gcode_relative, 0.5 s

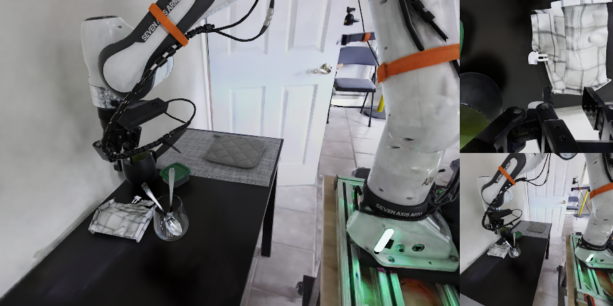R 646 70 175, 10 6 -99, 10 99 7, 30. Camera 190 518 552, 28 -80 -53, -95 -31 -3

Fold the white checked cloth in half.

G91 G1 X1.0 Y5.9 Z13.4 A-1.5 B1.2 C-0.2 S30.4
